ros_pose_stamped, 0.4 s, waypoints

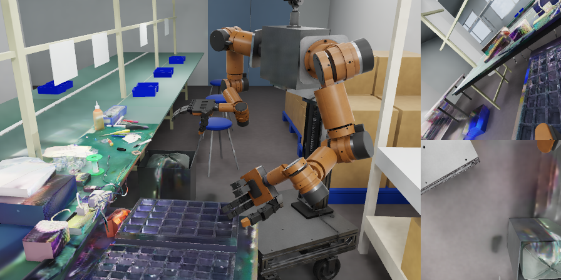R 387 -445 66, 4 -11 -99, -35 93 -12, 150, tips -95 -46 167, -185 -207 115, -160 -231 111, -38 -91 42, -19 -109 34. L 578 510 40, 87 31 -37, 30 -95 -9, 151, tips -94 46 167, -183 208 115, -160 232 111, -37 91 42, -18 109 35. Base. Camera 1114 1573 766, -36 -87 -34, -92 38 0
right_pose: {position: {x: 0.3867, y: -0.4452, z: 0.0658}, orientation: {x: -0.180, y: 0.982, z: -0.059, w: 0.010}}
right_gripper: {position: 0.1500}
right_thumb: {thumb_x: -0.0954, thumb_y: -0.0458, thumb_z: 0.1672}
right_index: {index_x: -0.1846, index_y: -0.2072, index_z: 0.1149}
right_middle: {middle_x: -0.1602, middle_y: -0.2307, middle_z: 0.1114}
right_ring: {ring_x: -0.0379, ring_y: -0.0908, ring_z: 0.0417}
right_little: {little_x: -0.0193, little_y: -0.1093, little_z: 0.0341}
left_pose: {position: {x: 0.5776, y: 0.5104, z: 0.0400}, orientation: {x: -0.823, y: -0.101, z: -0.546, w: 0.124}}
left_gripper: {position: 0.1510}
left_thumb: {thumb_x: -0.0942, thumb_y: 0.0460, thumb_z: 0.1668}
left_index: {index_x: -0.1833, index_y: 0.2078, index_z: 0.1147}
left_middle: {middle_x: -0.1595, middle_y: 0.2317, middle_z: 0.1112}
left_ring: {ring_x: -0.0372, ring_y: 0.0908, ring_z: 0.0420}
left_little: {little_x: -0.0185, little_y: 0.1093, little_z: 0.0350}
base: {forward: 0.0000, left: 0.0000, turn_left: 0.000}

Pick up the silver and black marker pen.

right_pose: {position: {x: 0.3867, y: -0.4450, z: 0.0657}, orientation: {x: -0.180, y: 0.982, z: -0.059, w: 0.010}}
right_thumb: {thumb_x: -0.0950, thumb_y: -0.0458, thumb_z: 0.1672}
right_index: {index_x: -0.1844, index_y: -0.2071, index_z: 0.1151}
right_middle: {middle_x: -0.1600, middle_y: -0.2305, middle_z: 0.1117}
right_ring: {ring_x: -0.0379, ring_y: -0.0908, ring_z: 0.0419}
right_little: {little_x: -0.0192, little_y: -0.1093, little_z: 0.0344}
left_pose: {position: {x: 0.5776, y: 0.5103, z: 0.0399}, orientation: {x: -0.823, y: -0.101, z: -0.545, w: 0.124}}
left_index: {index_x: -0.1827, index_y: 0.2073, index_z: 0.1154}
left_middle: {middle_x: -0.1593, middle_y: 0.2315, middle_z: 0.1115}
left_little: {little_x: -0.0187, little_y: 0.1094, little_z: 0.0345}
base: {forward: 0.0173, left: -0.0096, turn_left: 0.019}
